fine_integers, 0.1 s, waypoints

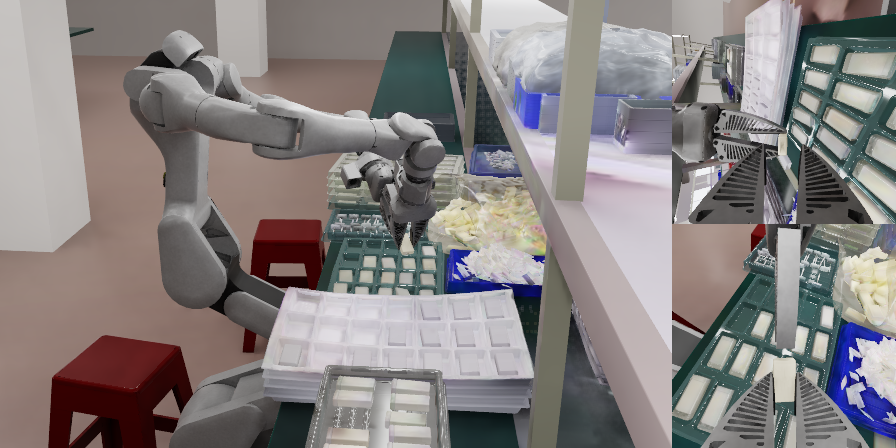R 518 -18 126, -9 51 -86, 94 32 9, 27. L 495 38 148, 31 -81 -50, -18 47 -86, 45. Camera 523 -1769 808, -9 93 -34, 100 10 0
51789,-1799,12633,-15492,-22266,-5325,2710,49512,3768,14820,-4763,25290,-14561,4483

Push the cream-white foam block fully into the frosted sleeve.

51786,-1809,12609,-15484,-22260,-5257,1700,49751,3390,14620,-4842,25236,-14554,3339
